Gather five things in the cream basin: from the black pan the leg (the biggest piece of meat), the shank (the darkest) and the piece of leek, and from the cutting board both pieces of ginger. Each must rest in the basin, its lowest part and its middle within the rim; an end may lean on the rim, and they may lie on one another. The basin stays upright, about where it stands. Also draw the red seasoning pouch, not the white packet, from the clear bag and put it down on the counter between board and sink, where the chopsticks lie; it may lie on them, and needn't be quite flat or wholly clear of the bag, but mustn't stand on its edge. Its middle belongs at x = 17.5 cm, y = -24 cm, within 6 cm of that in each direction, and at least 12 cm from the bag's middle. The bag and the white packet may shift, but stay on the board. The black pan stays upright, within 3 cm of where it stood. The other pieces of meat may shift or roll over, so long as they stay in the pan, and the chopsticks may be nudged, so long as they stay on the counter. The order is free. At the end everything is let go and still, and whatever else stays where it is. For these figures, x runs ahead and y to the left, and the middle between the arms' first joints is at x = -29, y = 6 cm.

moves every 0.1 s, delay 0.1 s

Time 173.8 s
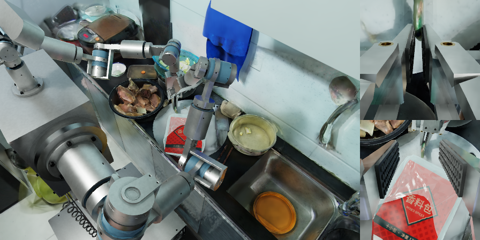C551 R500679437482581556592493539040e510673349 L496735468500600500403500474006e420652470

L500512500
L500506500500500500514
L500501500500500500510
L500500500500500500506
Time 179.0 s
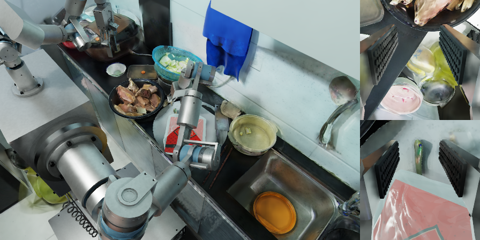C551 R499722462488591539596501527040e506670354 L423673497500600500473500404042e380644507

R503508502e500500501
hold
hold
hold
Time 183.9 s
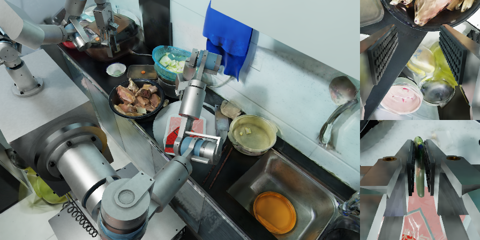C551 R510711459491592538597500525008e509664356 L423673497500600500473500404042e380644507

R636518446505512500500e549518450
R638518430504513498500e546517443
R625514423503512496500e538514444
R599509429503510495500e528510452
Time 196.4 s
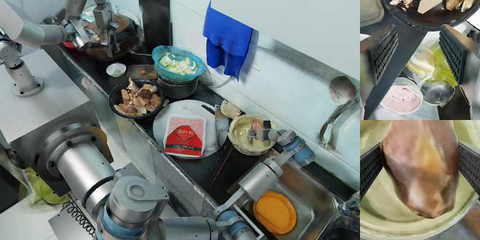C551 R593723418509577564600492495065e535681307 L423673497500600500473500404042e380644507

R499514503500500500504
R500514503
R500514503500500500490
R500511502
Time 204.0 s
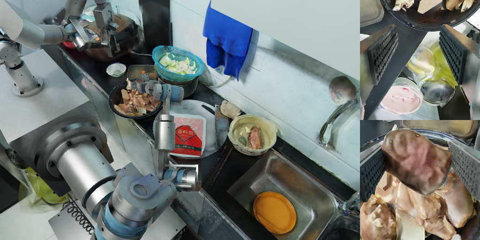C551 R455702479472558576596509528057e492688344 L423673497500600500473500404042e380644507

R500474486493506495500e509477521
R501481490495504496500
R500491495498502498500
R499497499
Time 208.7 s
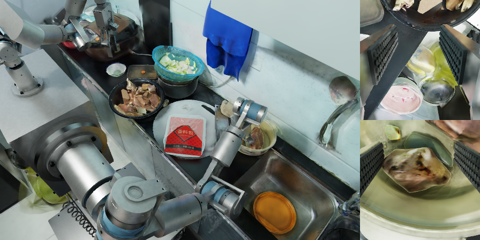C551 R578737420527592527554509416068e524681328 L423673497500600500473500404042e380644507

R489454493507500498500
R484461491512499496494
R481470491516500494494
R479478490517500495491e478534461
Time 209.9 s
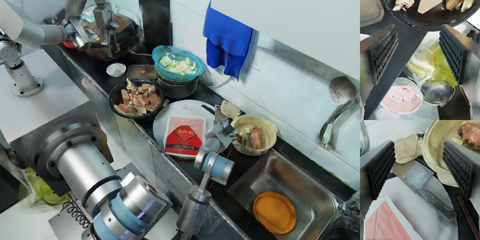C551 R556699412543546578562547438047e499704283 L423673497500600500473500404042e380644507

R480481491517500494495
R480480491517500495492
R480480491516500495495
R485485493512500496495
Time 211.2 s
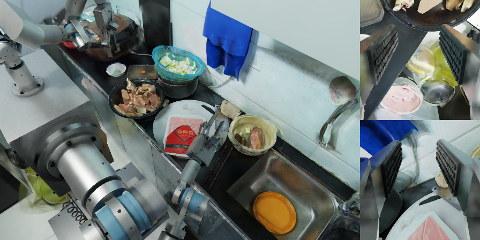C551 R539687408542508590568563462035e480701253 L423673497500600500473500404042e380644507

R430554488504485532500e527470453
R431567470501489539500e530461449
R445572453497494541500e529455451
R463568443494499537500e526454457
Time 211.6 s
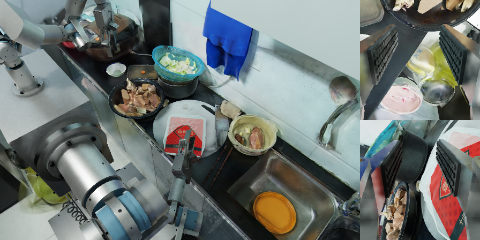C551 R512711400518519596533591476035e491689236 L423673497500600500473500404042e380644507

R481556445493504531500e519460468
R492534463495503517500e511474482
R498513485498501506500e507489494
R500503497
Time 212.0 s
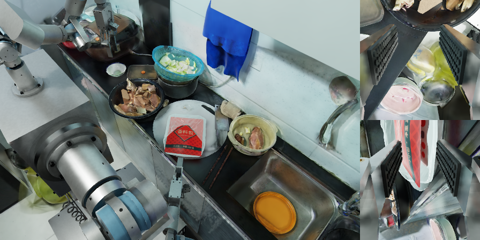C551 R503731382511532594496595468035e497675223 L423673497500600500473500404042e380644507

hold
hold
hold
R502502506
R503504511
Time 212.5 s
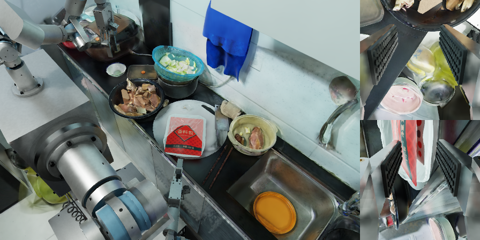C551 R503731382511532594496595468035e498674224 L423673497500600500473500404042e380644507

R502504513
R501502509
R501501509
R502503512
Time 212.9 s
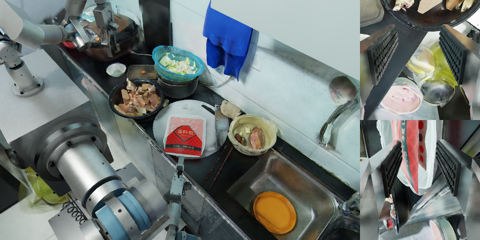C551 R504732386511532594496595468035e498678227 L423673497500600500473500404042e380644507

R502503514
R502503514
R502503514
R502503513
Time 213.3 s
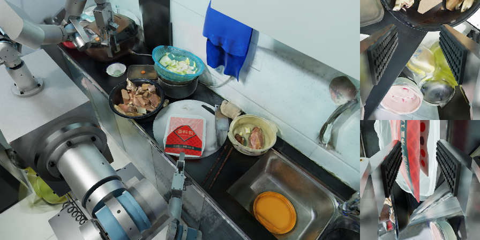C551 R505734392511532594496595468035e497683231 L423673497500600500473500404042e380644507

R501502513e494512511
R501501514e493513512
R501500515
R501500509
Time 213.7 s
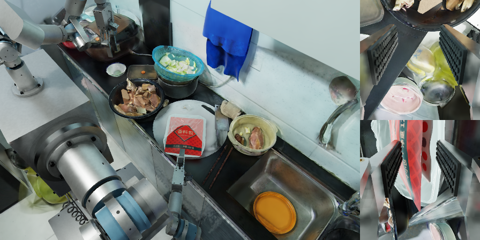C551 R506735397511532594497595468035e496688235 L423673497500600500473500404042e380644507

R500500503500501500465
R500500500500501500465
R499500500500500501478e504499500
R499500500500500500485e507498500
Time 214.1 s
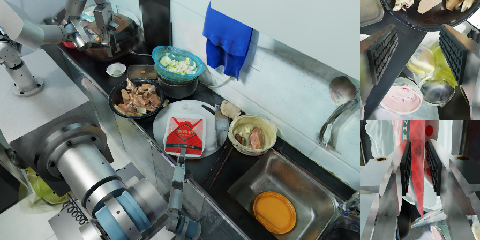C551 R507734399512532594496595468015e494690237 L423673497500600500473500404042e380644507

R500501500499499499486
R500500500500499499486
R500500500500500500486e498500500
R500499499503500500490e505497499
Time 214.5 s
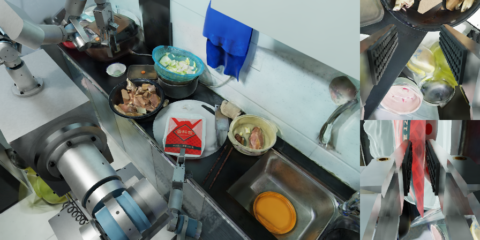C551 R506734399511532594497595468013e497689237 L423673497500600500473500404042e380644507

R499498498507500500490
R501497495512500499490
R500495494516500499490
R500495490512500498490
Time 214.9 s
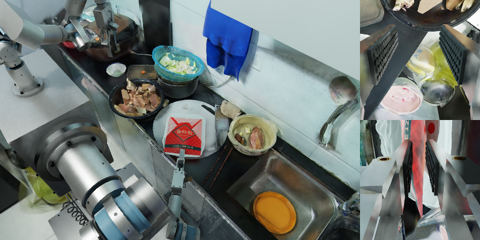C551 R506734398512520597497598481013e502687237 L423673497500600500473500404042e380644507

R497497488506499499490
R496498486505499500490
R497498486505499500490e492497492
R497498486504499500490e489498492
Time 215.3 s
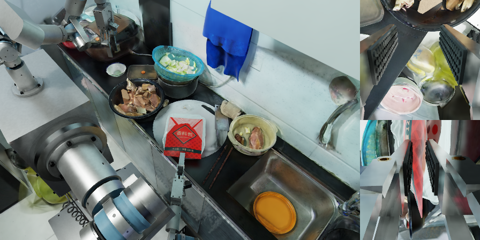C551 R506733392512509599499600491013e505685236 L423673497500600500473500404042e380644507

R496499486504499499490
R496499489504499500490
R496500488502499500489
R496500487500499501491
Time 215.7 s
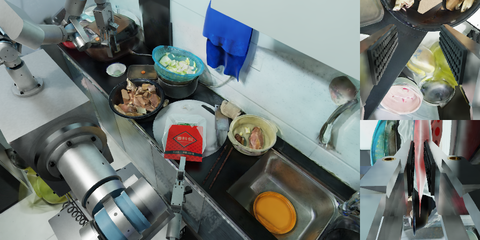C551 R506732387513503599501600497009e502684234 L423673497500600500473500404042e380644507

R496500486500499501492e492493489
R496500486500499501492e491494490
R495500485
R495500485
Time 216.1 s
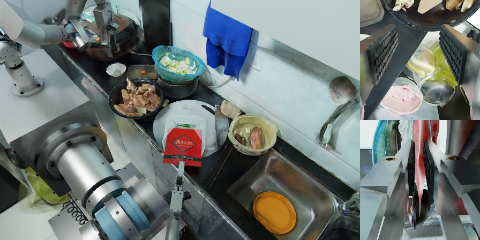C551 R505732381513504599500600496008e500681230 L423673497500600500473500404042e380644507

R496500486
R496500488
R496500488
R495500487
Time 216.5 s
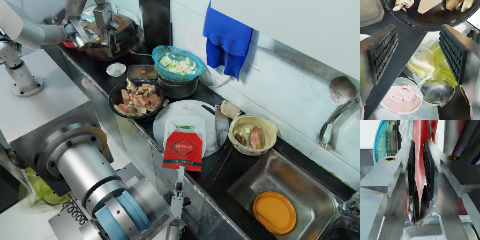C551 R505732376513504599500600496008e499678227 L423673497500600500473500404042e380644507

R495500486e494493492
R495500486e494493492
R495499486
R495500486
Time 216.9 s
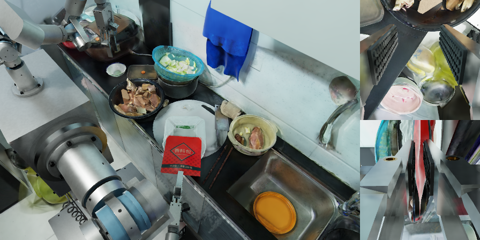C551 R503732370513504599500600496008e497675224 L423673497500600500473500404042e380644507

R495500486
R495500488
R496498488
R495496487
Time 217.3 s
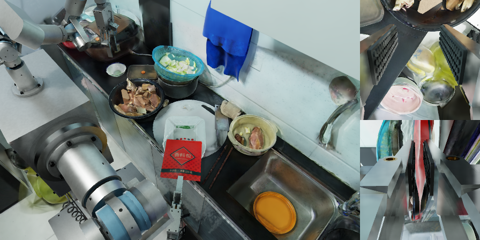C551 R503732365513503599500600496008e497672221 L423673497500600500473500404042e380644507

R495495487
R495495487
R495496487
R495496486
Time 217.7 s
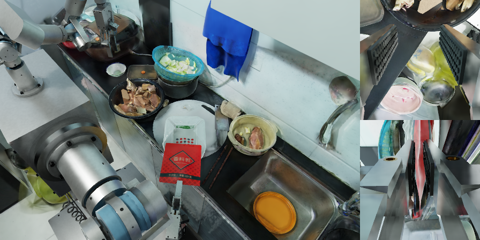C551 R502731359513504599500600496008e497668219 L423673497500600500473500404042e380644507

R495495486
R495497490
R504484487501503501492
R512470481501508501492
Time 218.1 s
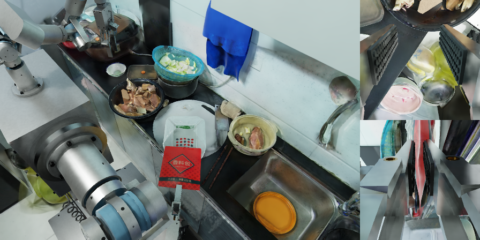C551 R503728353514504599500600496008e497664216 L423673497500600500473500404042e380644507

R521471490501512501492
R527477503502515501493
R521482507502512502493
R513487505502508502493
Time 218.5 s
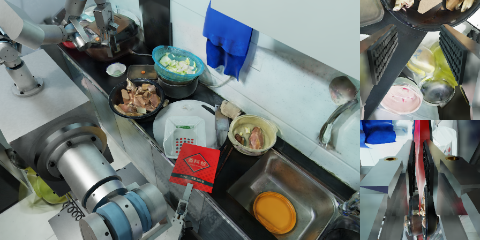C551 R513718351533502594501600497007e493659213 L423673497500600500473500404042e380644507

R506493503501503501493
R499497502
R496498502
R496498502
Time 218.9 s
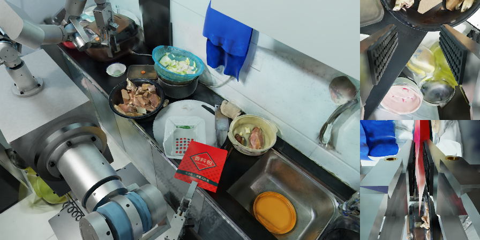C551 R516716351539502592500600497007e490660212 L423673497500600500473500404042e380644507

R496498502
R498498501
hold
hold
hold
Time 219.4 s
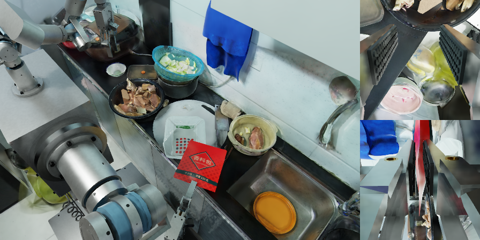C551 R516715351538502592500600498007e490660212 L423673497500600500473500404042e380644507

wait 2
R501501502501502500493e495506502
R506503508501506500493e483518506
R512505516501512499493e469531512
R517508519501517499493e456541520
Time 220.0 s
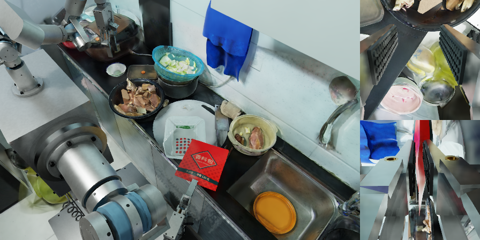C551 R518716354544501590501600499007e485665215 L423673497500600500473500404042e380644507

R518513520500519501493e445544527
R517516518499520503493e440540534
R514518515498520505493e440533538
R511519511497517506493e446524537
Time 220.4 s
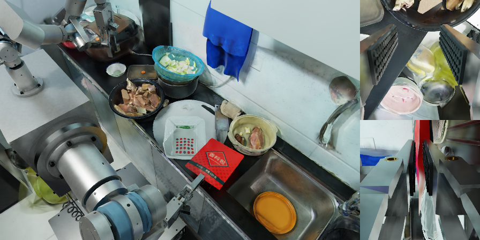C551 R525722362567503574500600497007e464681226 L423673497500600500473500404042e380644507

R507517508497513506493e457515531
R503511505498508504493e474508520
R500504502500503502493e490502508
hold
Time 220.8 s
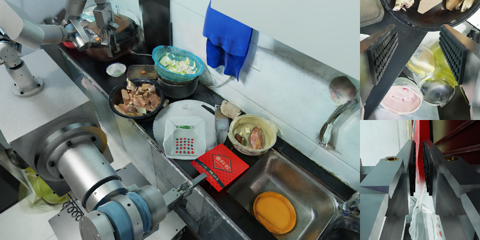C551 R528727365577510563492600494007e449688237 L423673497500600500473500404042e380644507

hold
hold
hold
R501505501498500502493
R502510502497500504493
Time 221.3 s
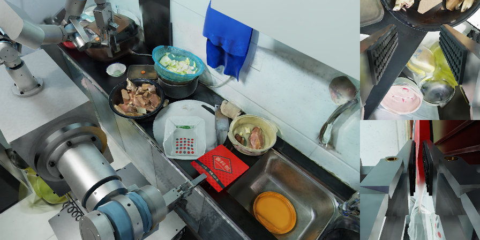C551 R528728365578511562492599493007e448688237 L423673497500600500473500404042e380644507

R502513502496500505494
R503514502496499505494
R503514502496499505494
R502513502496500505493
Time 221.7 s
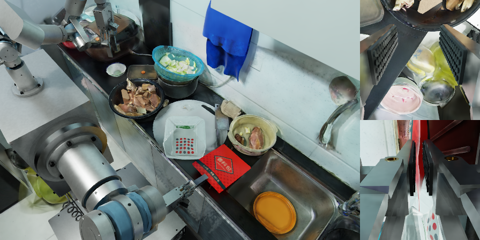C551 R529732366576519562485598488007e445687238 L423673497500600500473500404042e380644507

R501512503496500505494
R501507502498500503523
R500502500500500501523
R500500500500500500518
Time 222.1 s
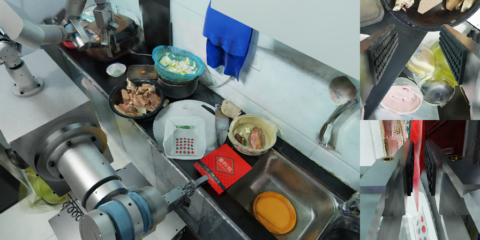C551 R530736366575525561480597484017e441687241 L423673497500600500473500404042e380644507

hold
hold
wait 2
R499500499498500502500
R498499499496500505500
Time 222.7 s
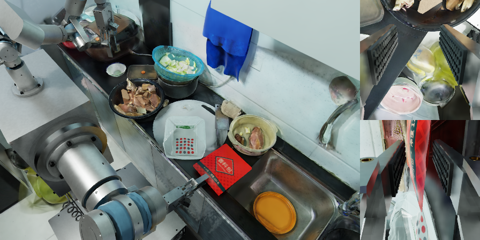C551 R530736366575526561480597483027e439686242 L423673497500600500473500404042e380644507

R498498498494501509507
R497497497492500511507
R492493493493501512510
R490489488495503512506
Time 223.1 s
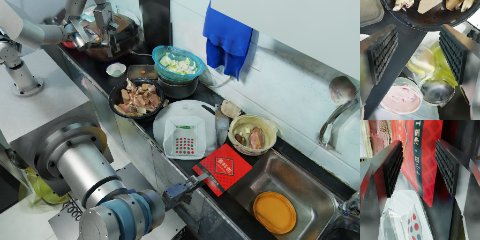C551 R529735367571540558470592473034e418678253 L423673497500600500473500404042e380644507

R480491478499502503506e497477467
R475488474502499491500e573515359
R473483478507498487513
R476481478508498486512e582508421
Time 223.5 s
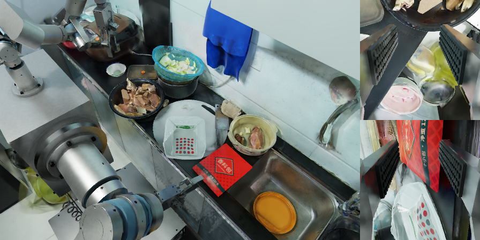C551 R521729359573537557469593479042e416669247 L423673497500600500473500404042e380644507

R478479482507498485520
R479480485508499487514
R485485488506499490514
R490490491503499493507
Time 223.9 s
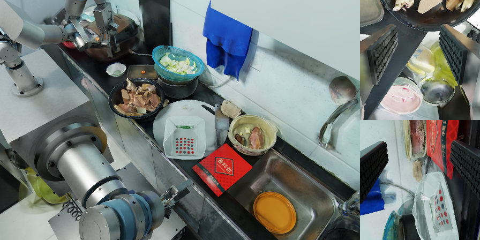C551 R512721352577515562487599492063e438672227 L423673497500600500473500404042e380644507

R496496496501500497505
hold
hold
hold
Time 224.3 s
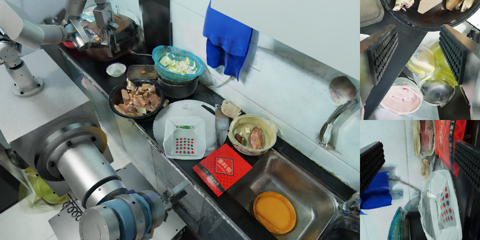C551 R510719350577510563492599494068e441672225 L423673497500600500473500404042e380644507

hold
hold
hold
hold
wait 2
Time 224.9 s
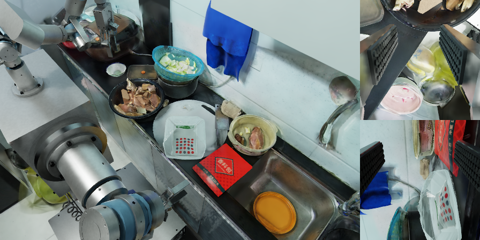C551 R510719350577510563492599494068e441672226 L423673497500600500473500404042e380644507

hold
hold
hold
hold
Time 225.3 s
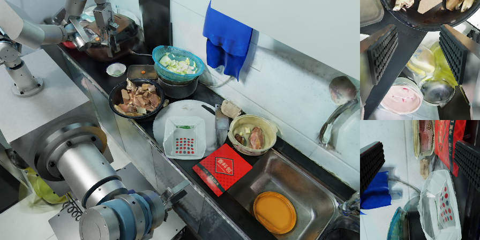C551 R510719350577510563492599494068e441672226 L423673497500600500473500404042e380644507

hold
hold
hold
hold
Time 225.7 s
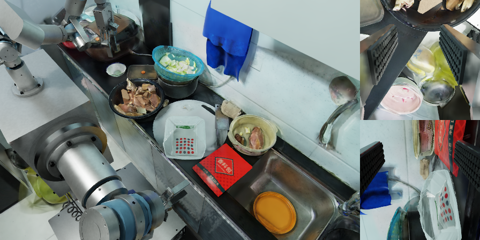C551 R510719350577510563492599494068e441672226 L423673497500600500473500404042e380644507

done
